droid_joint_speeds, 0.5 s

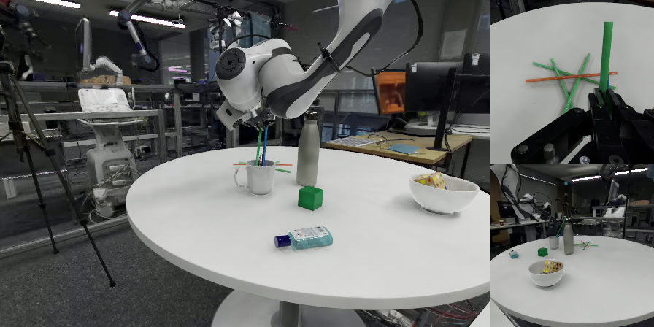R joints 16 39 9 -90 -81 119 -60, 769 124 199, 59 -65 -48, -74 -67 1, 7. Camera 80 622 305, 81 -52 -26, -54 -84 1

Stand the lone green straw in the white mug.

[0.02, 0.04, 0.00, -0.01, -0.02, 0.00, 0.06, 1.00]
